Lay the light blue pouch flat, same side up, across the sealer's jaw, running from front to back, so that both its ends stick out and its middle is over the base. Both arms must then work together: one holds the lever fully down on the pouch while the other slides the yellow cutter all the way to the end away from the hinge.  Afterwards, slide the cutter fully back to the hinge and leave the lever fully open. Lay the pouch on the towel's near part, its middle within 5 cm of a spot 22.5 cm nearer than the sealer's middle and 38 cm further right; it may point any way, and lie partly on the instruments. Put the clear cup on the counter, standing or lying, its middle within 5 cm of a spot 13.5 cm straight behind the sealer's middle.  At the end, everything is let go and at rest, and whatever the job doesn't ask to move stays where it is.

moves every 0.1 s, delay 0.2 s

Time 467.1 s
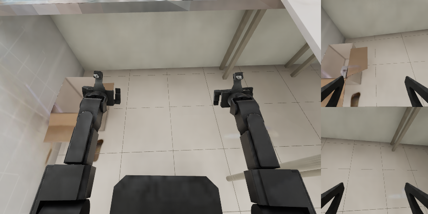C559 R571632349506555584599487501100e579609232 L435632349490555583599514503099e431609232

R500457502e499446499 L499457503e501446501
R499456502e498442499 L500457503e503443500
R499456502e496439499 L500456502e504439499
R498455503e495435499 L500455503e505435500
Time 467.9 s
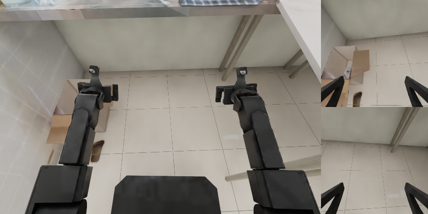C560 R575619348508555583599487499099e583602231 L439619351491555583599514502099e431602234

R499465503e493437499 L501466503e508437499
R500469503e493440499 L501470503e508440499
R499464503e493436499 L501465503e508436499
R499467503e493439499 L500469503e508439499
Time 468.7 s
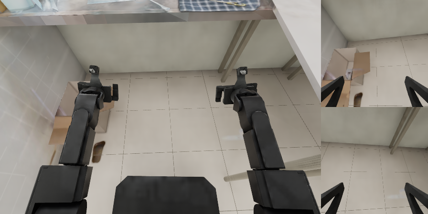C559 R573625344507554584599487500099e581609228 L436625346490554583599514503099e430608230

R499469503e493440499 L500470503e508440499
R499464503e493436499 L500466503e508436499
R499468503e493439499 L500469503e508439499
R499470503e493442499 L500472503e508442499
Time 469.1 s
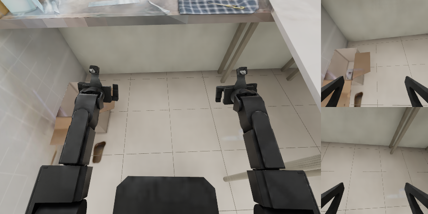C560 R571620349507555583599487500099e580603232 L435620351490555583599514503099e428603234

R499467503e493438499 L500468503e508438499
R499470502e492441499 L500471502e508441499
R499465503e492437499 L500466503e508437499
R500469502e493440499 L500470503e508440499
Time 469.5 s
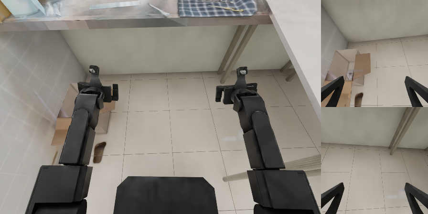C559 R571618351507554584599487500099e579602234 L435618352490554583599514503099e428601236

R500465503e493436499 L500466503e508436499
R500468503e493439499 L500469503e508439499
R499471503e492442499 L500472503e508442499
R499467503e492438499 L500468503e508438499
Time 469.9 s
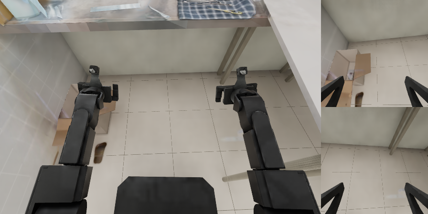C560 R576621347508555583599487499099e583605230 L440622350491555583599514502099e432604233

R500469502e492441499 L500471502e508441499
R500465503e492437499 L500466503e508437499
R500469503e492440499 L500470503e508440499
R500465503e492436499 L500466503e508436499
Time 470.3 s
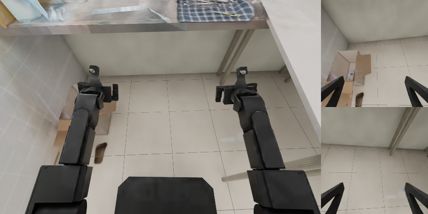C559 R574622343507554584599487500099e582605226 L437622345490554583599514503099e431605228

R500468503e492439499 L500469503e508439499
R499471503e492442499 L500472503e508442499
R500467503e492438499 L500468503e508438499
R500470502e492441499 L500471502e508441499
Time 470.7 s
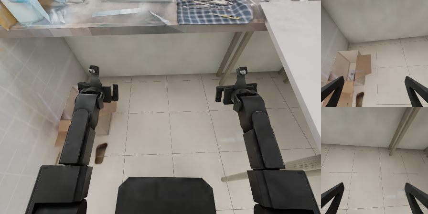C559 R572623347508554584599487499099e580606230 L436623350491554583599514502099e428606233

R500465503e492437499 L500466503e508437499
R500469502e492440499 L500470503e508440499
R500465503e492436499 L500466503e508436499
R500468503e492439499 L500469503e508439499
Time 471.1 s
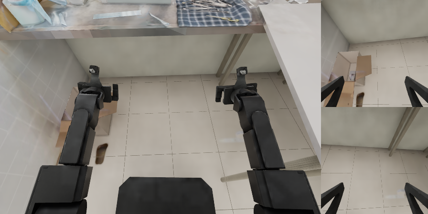C560 R573622348508555583599487499099e581605231 L436622350490555583599514502099e429605234

R499470503e492442499 L500472503e508442499
R500467503e492438499 L500468503e508438499
R500470502e492441499 L500471502e508441499
R500465503e492437499 L500466503e508437499
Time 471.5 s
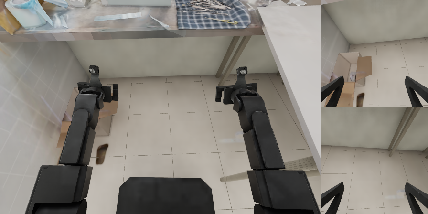C559 R572621347508554584599487499099e580604230 L436621349491554584599514502099e428604233

R500469502e492440499 L500470503e508440499
R500470503e492442499 L500472503e508442499
R500474503e492445499 L500475503e508445499
R500476502e492448499 L500477503e508448499
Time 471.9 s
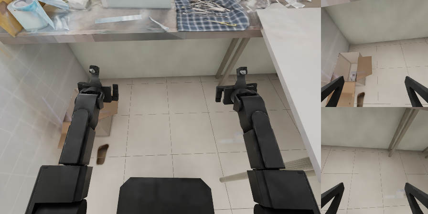C559 R574623348508554584599487500099e581606231 L437623350490554583599514502099e430606234

R500480502e492451499 L499481502e507451499
R499481501e493454499 L499482501e507454499
R500482501e493457499 L500481501e507457499
R499482501e493459499 L500481501e507460499
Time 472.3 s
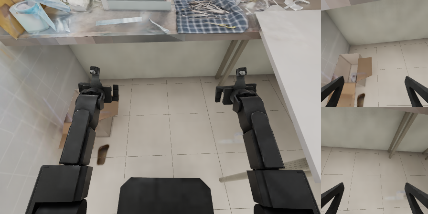C559 R577627350507554584599487500099e585609233 L441628353491554584599514502099e433609236

R500483500e494462499 L501482501e507463499
R500482500e494465499 L501483501e507466499
R499483500e494468499 L501483500e505468499
R498484500e494471499 L499483500e504471499
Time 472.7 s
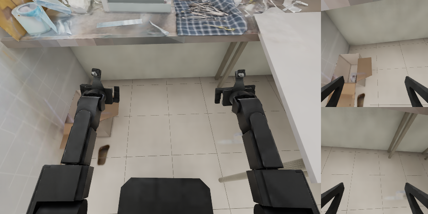C560 R574626346509554584599486498099e579606228 L438627352493554584599514499099e428606235

R498485499e495474499 L499483500e503473499
R499484499e497476499 L499484500e503476499
R501484499e499479499 L499483500e501479499
R501484500e499482500 L499483500e500482500
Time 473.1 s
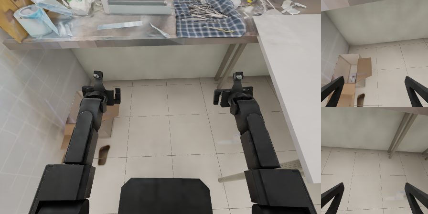C560 R576634347507554584599487501099e584611230 L441634349491554584599514502099e435611232

R500487500e499485500 L499486500e500485500
R500490500e499488499 L499488500e500488500
R499493500e499491499 L499492500e500491500
R500496500 L499494500
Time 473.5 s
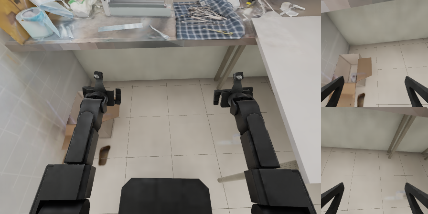C559 R575629349507554584599487500099e582606231 L440630351491554584599514502099e434606234

L499497501
hold
hold
L499497501
L499498500
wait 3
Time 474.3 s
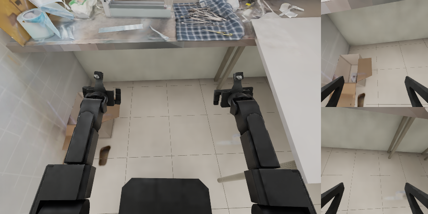C559 R575629349507554584599487500099e582607231 L440631351491554584599514502099e433606234

L501495503501501500500e497498502
L505484510503504501500e490495508
L511466521507509502500e480490518
L519446531511515503500e468483528
L527431533513519505500e460476535
L533425528514523507500e454468538
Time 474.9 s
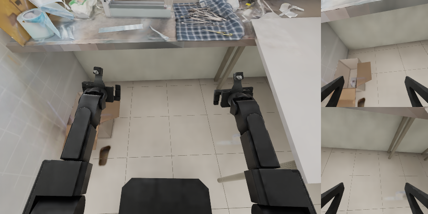C559 R575629349507553584599487500099e582607231 L441624356497550587599515496099e428604238

L538424520513526508500e449459539
L538430509511527509500e447450538
L537437497509528511500e446441534
L531451484504527513500e447434527
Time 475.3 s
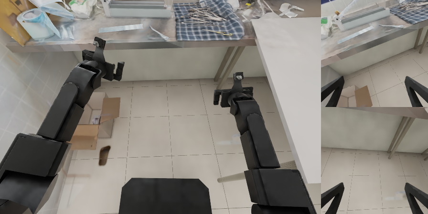C559 R575629349507553584599487500099e582607231 L454596366522534591592524468099e411591253

L521465472500525513500e449428519
L509477463496523513500e452424509
L496489456492520514500e456422498
L484496451489515512500e462423488
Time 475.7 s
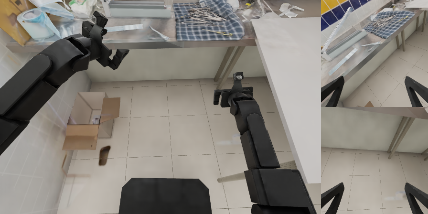C559 R575629349507553584599487500099e582607231 L464576360549536579571536440099e391565263

L474502447486511509500e467427478
L467505443484507507500e473434469
L464505443484503504500e478442463
L467503443484500501500e484450459
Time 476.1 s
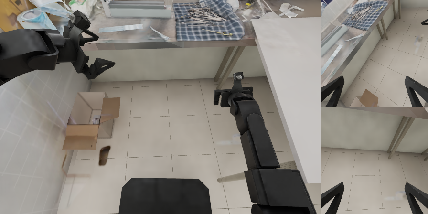C559 R575629349507553584599487500099e582607231 L457574342558554561553532422099e376536258

L470504445484497499500e488459458
L475502449486496496500e492467459
L481501455488496495500e495475463
L486500463490496495500e497482469
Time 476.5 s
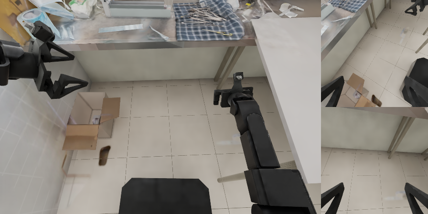C559 R575629349507553584599487500099e582607231 L445574324557564551554517417099e369518245

L492500472492497495500e499488477
L497501481495498497500e499493486
L500501490497499499500e500497494
L502501494
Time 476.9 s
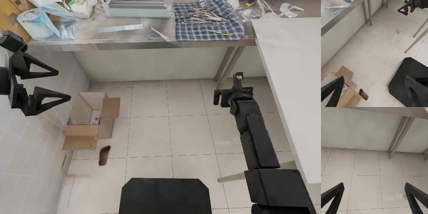C559 R575629349507553584599487500099e582607231 L438573310559567545559502419099e368510232

L502501496
L501501496
L501501496
L501501496
L501501497
L500500498
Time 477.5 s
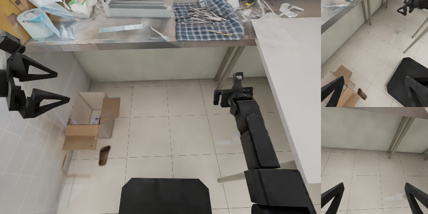C559 R575629349507553584599487500099e582607231 L438573309560567545559501419099e368510231

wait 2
R497494500501498500500e504498500
R488479499503493500500e515495500
R475458496505485500500e531489500
R460439487508476500500e547482500
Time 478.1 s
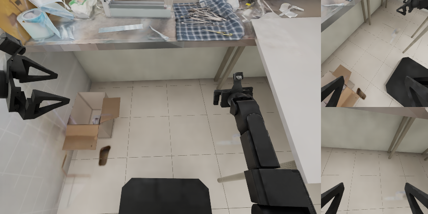C559 R574629349505553584599488501099e584606231 L438574308560567544559500419099e368510231

R450433471508470499500e557476498
R435438448504464498500e560470498
R425447425500460499500e558466498
R429457407498459499500e555463498
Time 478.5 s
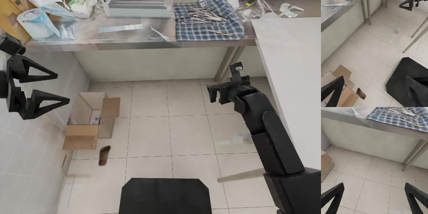C559 R556609343475548584594491533099e598600232 L438574308560567544559500419099e368510231

R441468396494461499500e549462497
R456477398492465499500e541464498
R472481414493472499500e531470499
R486488443495483499500e520480499
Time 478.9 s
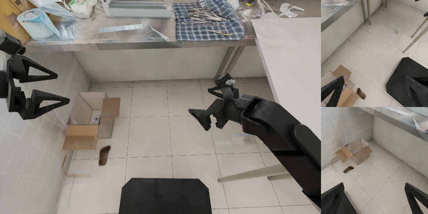C559 R530595309436552557564496576099e617588231 L438574308560567544559500419099e368510231

R495494472498492499500e510489498
R499499487499496499500
R501501492
R501501492
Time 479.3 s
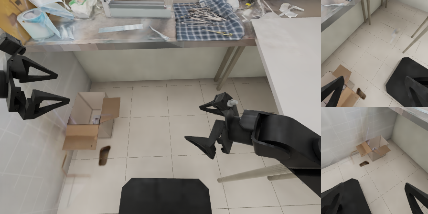C559 R524591292427555541548499587099e623582231 L438574308560567544559500419099e368510231

R502501493
R502501493
R501501494
R500500496
